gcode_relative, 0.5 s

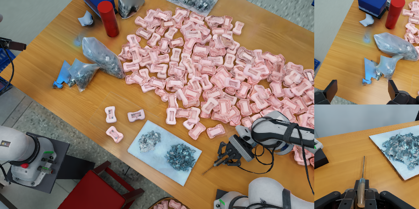R 177 -367 19, -65 51 -57, 62 79 -1, 13. L 347 526 394, 47 1 -88, 0 -100 -2, 90. Camera 25 -111 1095, 31 9 -95, 26 -96 0

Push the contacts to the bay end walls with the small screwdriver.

T1 G91 G1 X0.2 Y1.4 Z1.4 A0.0 B0.0 C0.0 S40.0
